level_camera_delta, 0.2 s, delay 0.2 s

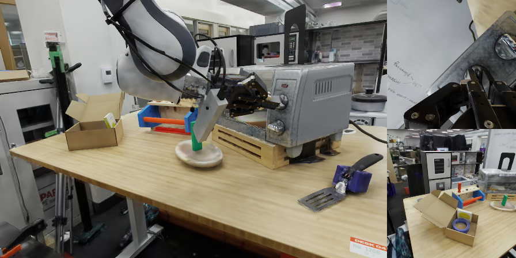R 175 116 561, 95 28 16, -31 72 62, 10. Camera 296, -2 29 96, 100 7 0

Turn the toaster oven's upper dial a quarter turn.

R500498498538511520490
